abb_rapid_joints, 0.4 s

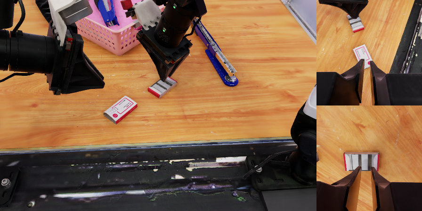R joints 43 95 57 -28 -1 -2, 249 -70 42, 29 29 -91, 71 -70 0, 17. L joints -52 45 20 -1 14 7, 144 60 123, 34 -83 -43, -92 -38 1, 8. Camera -218 -27 437, 68 -4 -74, -6 -100 0
T_ROB_R: MoveAbsJ [43.3,95.3,57.4,-27.5,-0.5,-2.2], vmax, fine, tool0;
T_ROB_R: g_MoveTo 17.4;
T_ROB_L: MoveAbsJ [-51.6,45.4,20.4,-1.2,13.8,6.7], vmax, fine, tool0;
T_ROB_L: g_MoveTo 8.3;

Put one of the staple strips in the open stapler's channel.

T_ROB_R: MoveAbsJ [43.6,95.2,56.7,-27.2,-0.6,-1.6], vmax, fine, tool0;
T_ROB_R: g_MoveTo 16.7;
T_ROB_L: MoveAbsJ [-51.9,45.0,20.4,-1.2,13.8,6.7], vmax, fine, tool0;
T_ROB_L: g_MoveTo 7.6;
